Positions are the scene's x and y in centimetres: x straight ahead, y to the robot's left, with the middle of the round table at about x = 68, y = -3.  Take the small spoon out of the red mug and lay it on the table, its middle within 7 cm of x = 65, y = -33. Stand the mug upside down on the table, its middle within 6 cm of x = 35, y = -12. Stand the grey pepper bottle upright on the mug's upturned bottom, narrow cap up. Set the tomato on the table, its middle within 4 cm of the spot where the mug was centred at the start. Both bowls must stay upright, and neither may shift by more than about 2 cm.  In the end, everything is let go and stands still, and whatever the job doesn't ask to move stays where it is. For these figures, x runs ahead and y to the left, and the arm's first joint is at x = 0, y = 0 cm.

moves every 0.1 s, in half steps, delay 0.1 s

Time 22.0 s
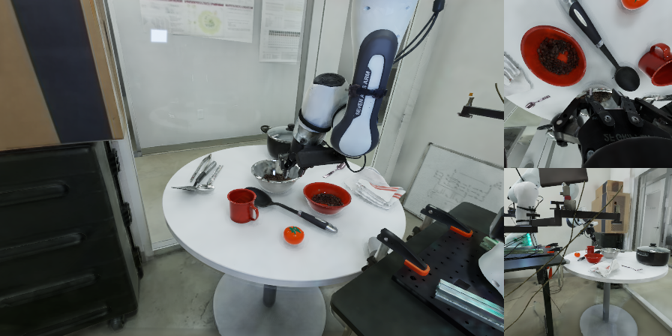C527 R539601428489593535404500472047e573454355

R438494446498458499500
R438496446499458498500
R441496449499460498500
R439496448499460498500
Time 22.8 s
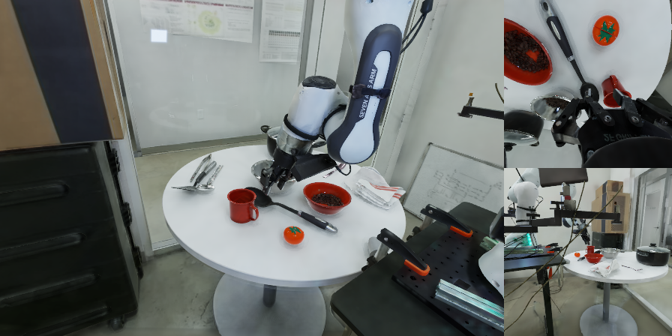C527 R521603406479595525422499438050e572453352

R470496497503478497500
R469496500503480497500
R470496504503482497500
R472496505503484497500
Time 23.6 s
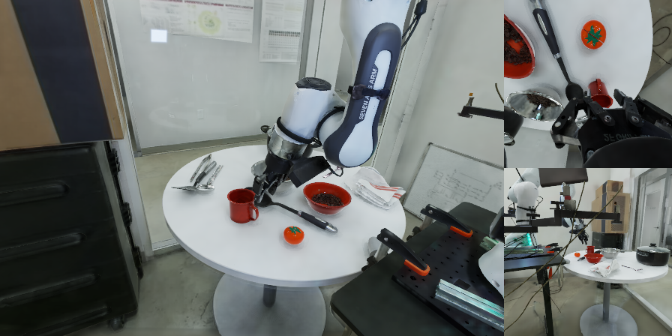C527 R514603398475595520432498427054e572453352

R482498517503490495500
R482498519503492495500
R487496522503494497500
R490496525503496497500
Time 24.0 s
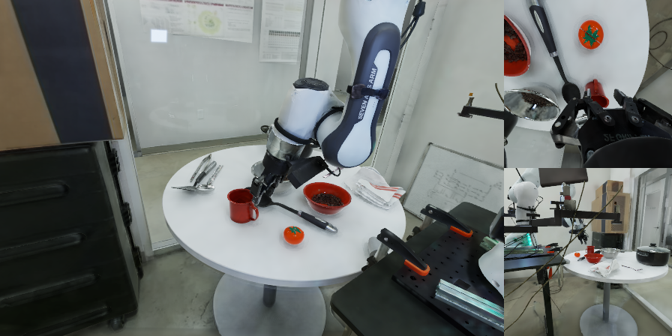C527 R513604396475595519434498424054e572453353

R493496529503496497500
R493496529
R493496529
R493496529
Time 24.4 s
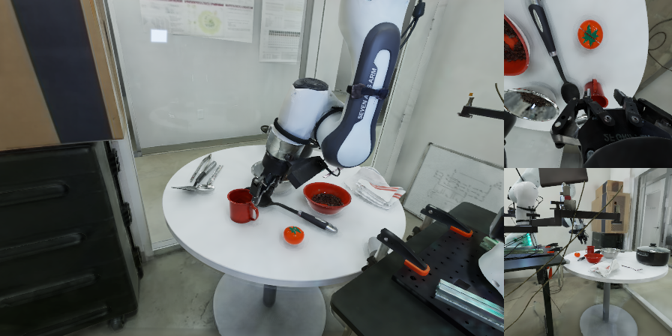C527 R512604396475595519435498424054e572453353

R494496524
R496498516
R498500507
hold
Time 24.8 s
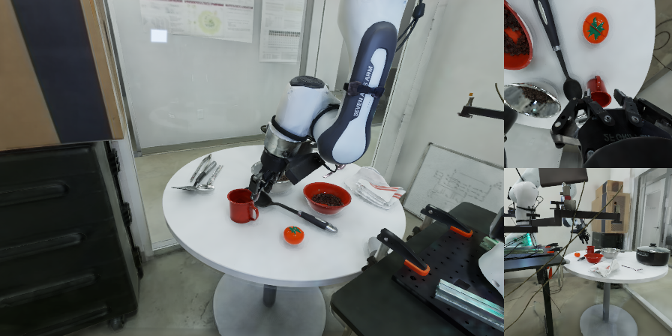C527 R512603400476595520436500423054e573453354

hold
hold
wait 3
R498526501500500500493
R494550502500500500493
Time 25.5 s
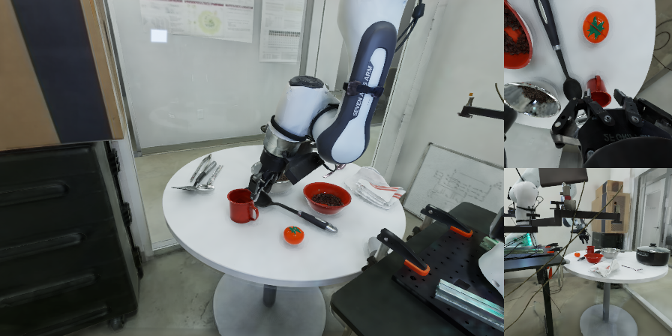C527 R511603400476595520436500423053e573454355

R487578505500500500489
R478596510501500502494
R471596514501502504493
R469590516502502506500
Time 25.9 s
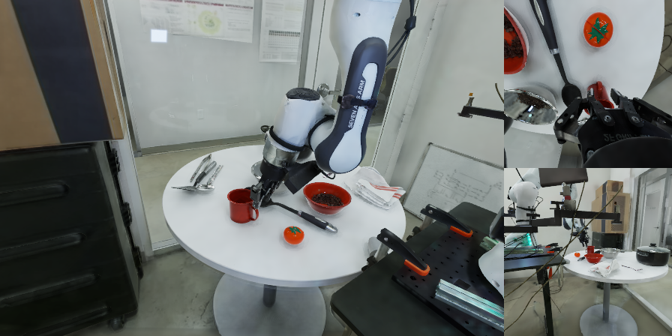C527 R512611400478596519437501423040e569459356

R469570516503502505500
R471552516503502505500
R477532514503502505500
R480516511503502505500
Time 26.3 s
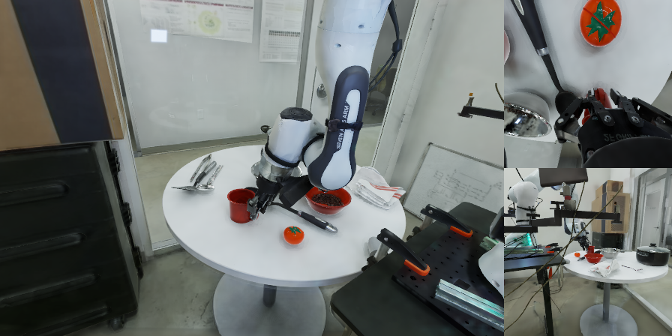C527 R510622401478596519437501422038e563468358

R484508510503502505500
R487504507502504506500
R489502505502504506462
R491504504502504506462
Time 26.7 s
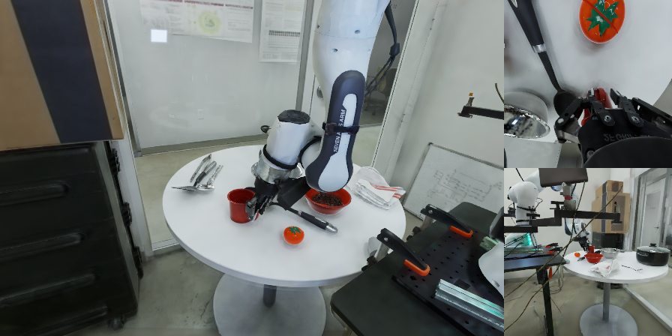C527 R509623401478596519437501422036e562470358

R492504502501502504465
R494504502501500502474
R496502501501500502483
R498502501501500502486
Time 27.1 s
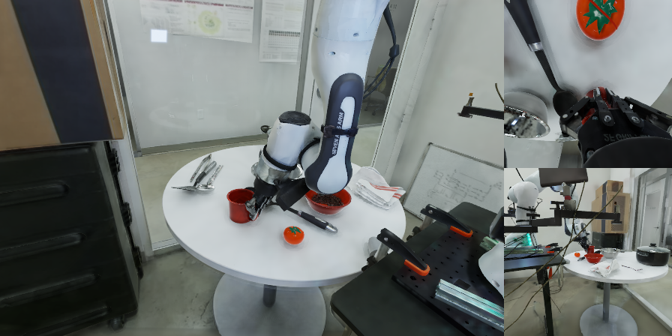C527 R508623402476595520436500423014e561471357

R500502500500500500486
R502502499500500500486
hold
hold
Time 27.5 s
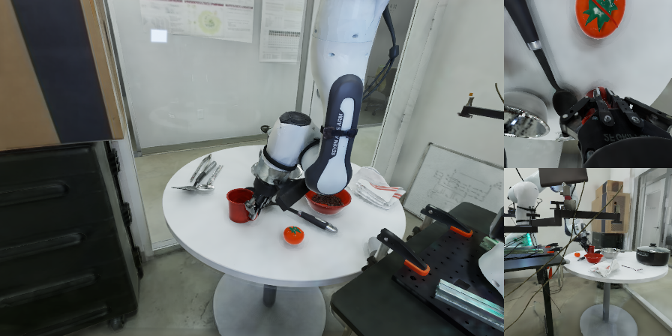C527 R508623402476595520436500423014e561471358

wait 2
R502484499496494493490
R503466497491488488490
R505444497484480477490
R508420500480472472490
R513404509479464468490
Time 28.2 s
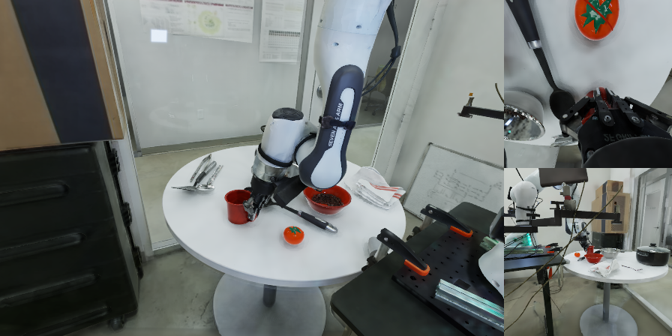C527 R507622400481597514439500420014e568468364

R514398515481460468490
R516408512482460463490
R513420503482460461490
R510430497484460461490
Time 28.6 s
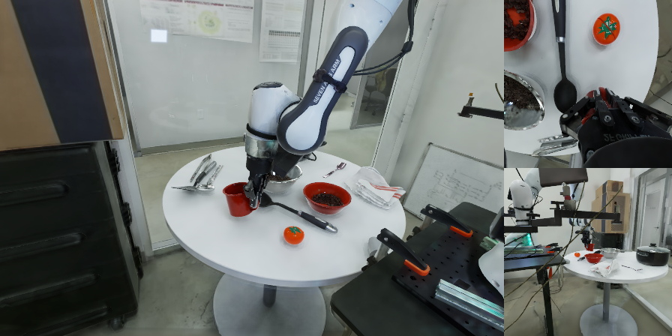C527 R509611402497600501454500411014e583462374

R510436499486460460490
R512444505487460458490
R511452512489462457490
R507464513491462457490
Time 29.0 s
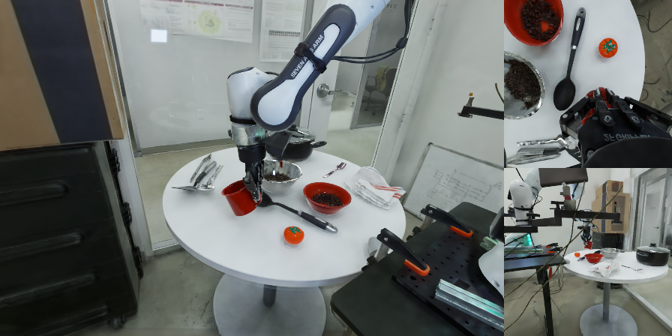C527 R511604400518598495472500404014e583462373

R505470511491462457490
R504476514493464456490
R505478519497464455490
R507482527501462454490
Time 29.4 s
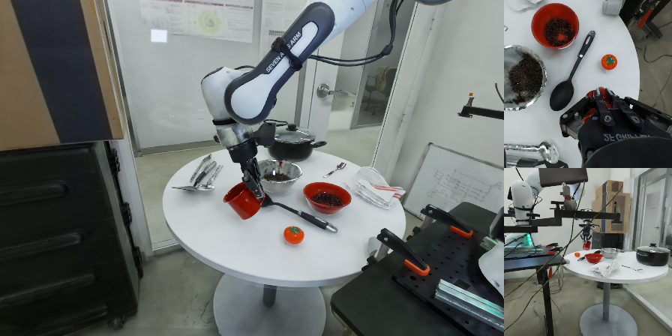C527 R512601398539592494490498401014e576467371

R509484533504460453490
R507484535509460454490
R505482536511462454490
R505482536513462455490
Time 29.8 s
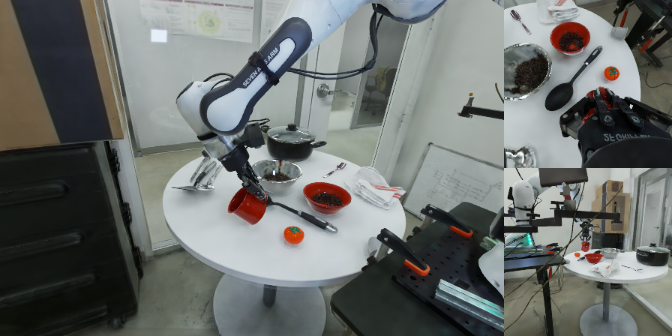C527 R514602398559581503508498400014e567475368

R504480538513462455490
R504482538515462455490
R502482539518462456490
R499486537520464458490
